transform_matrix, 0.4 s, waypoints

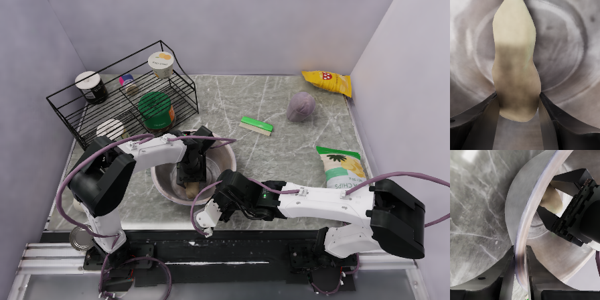R 169 12 101, 24 61 -76, 59 53 61, 15. L 234 97 24, 12 1 -99, 3 -100 0, 45. Camera -123 8 861, 51 -2 -86, -1 -100 2
right matrix: -0.774 0.588 0.236 0.169 0.590 0.533 0.606 0.012 0.231 0.609 -0.759 0.101; gripper: 0.015
left matrix: 0.992 0.030 0.124 0.234 0.029 -1.000 0.008 0.097 0.124 -0.004 -0.992 0.024; gripper: 0.045

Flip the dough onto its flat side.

right matrix: -0.775 0.588 0.232 0.168 0.587 0.534 0.609 0.012 0.235 0.607 -0.759 0.102; gripper: 0.007
left matrix: 0.935 -0.101 0.340 0.244 -0.093 -0.995 -0.040 0.097 0.342 0.006 -0.940 0.074; gripper: 0.043
